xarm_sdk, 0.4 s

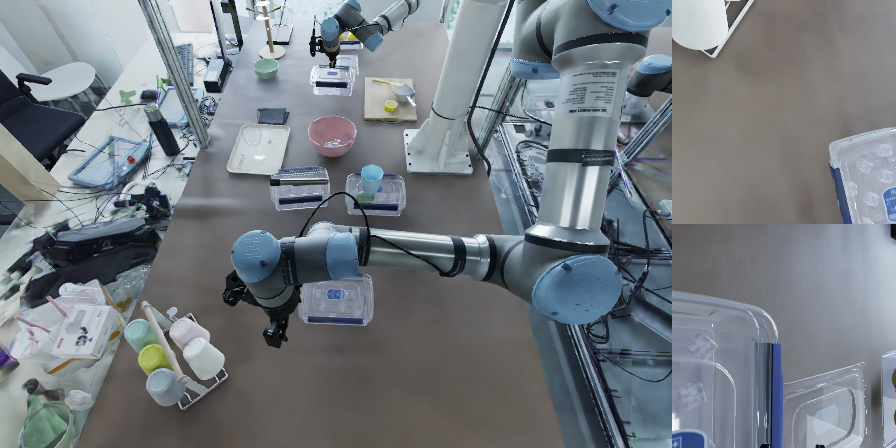R 452 -520 109, -2 -62 -79, -2 -79 62, 32. L 486 843 251, -6 -3 -100, -23 -97 5, 88. Camera 368 1123 1015, 3 -59 -81, -100 -4 0
right.set_servo_cartesian([451.9, -520.4, 108.9, 142.0, 0.3, -1.9])
right.set_gripper_position(313)
left.set_servo_cartesian([486.1, 843.3, 250.7, 177.3, 2.9, -13.7])
left.set_gripper_position(850)

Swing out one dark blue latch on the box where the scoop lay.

right.set_servo_cartesian([451.7, -544.0, 104.5, 142.1, 0.2, -1.8])
